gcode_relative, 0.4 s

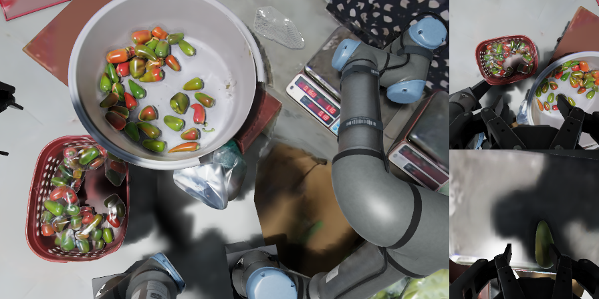R 549 -647 351, 2 -1 -100, -70 -72 -1, 63. L 446 282 650, 3 -2 -100, 93 -36 3, 88. Camera 240 -53 1290, 16 -12 -98, -16 -98 9

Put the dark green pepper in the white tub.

T1 G91 G1 X-15.5 Y-9.6 Z6.3 A0.5 B0.9 C4.9 S62.6
T2 G91 G1 X0.0 Y0.0 Z0.0 A0.0 B0.0 C0.0 S87.4
